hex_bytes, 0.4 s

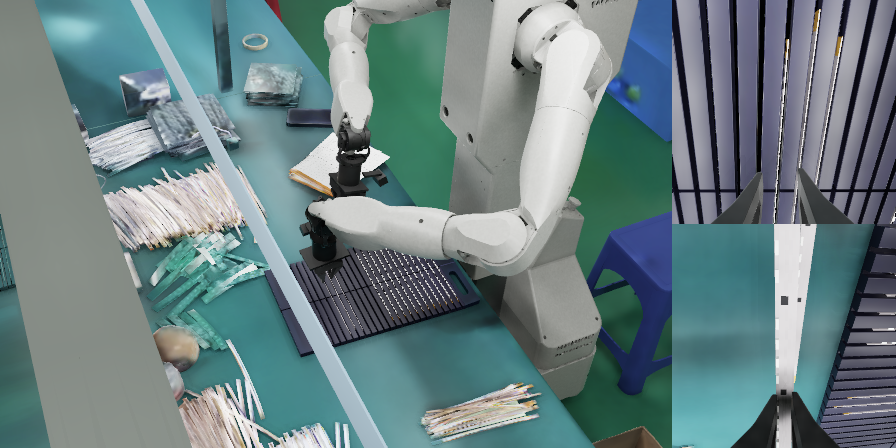R 22 1476 1633, -10 98 -20, 41 -14 -90, 8. L -24 1505 1431, 3 100 8, 91 -6 42, 21. Camera 1556, 0 68 73, 100 0 0

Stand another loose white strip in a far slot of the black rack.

58F8FA75D64059FA34F8A87F7F960D6969BB672C10
